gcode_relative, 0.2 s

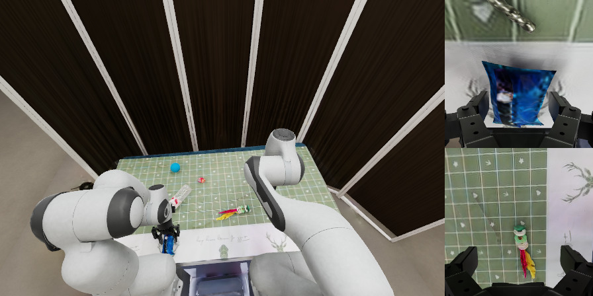R 338 -238 318, 3 1 -100, -100 -3 -3, 85. L 182 249 26, -48 -4 -88, 7 -100 1, 62. Camera -80 -44 1064, 65 0 -76, -2 -100 -2

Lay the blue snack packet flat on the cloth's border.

T2 G91 G1 X-0.6 Y-0.5 Z-2.9 A0.0 B0.0 C0.0 S63.5
